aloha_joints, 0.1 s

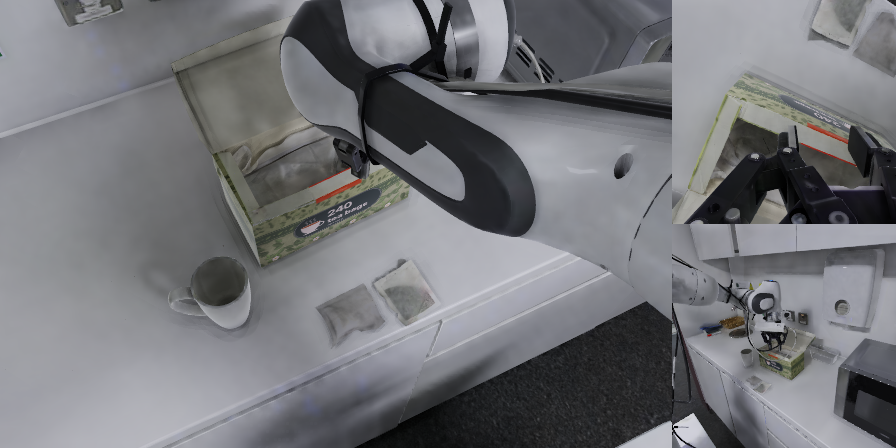R joints -5 2 6 -110 2 112 -31, 569 17 184, 0 1 -100, -51 86 1, 45. Camera 178 233 785, 46 -20 -86, -40 -92 0
[-0.094, 0.035, 0.110, -1.915, 0.035, 1.955, -0.540, 0.51]

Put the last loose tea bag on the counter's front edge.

[-0.089, 0.158, 0.112, -1.761, 0.000, 1.913, -0.635, 0.45]
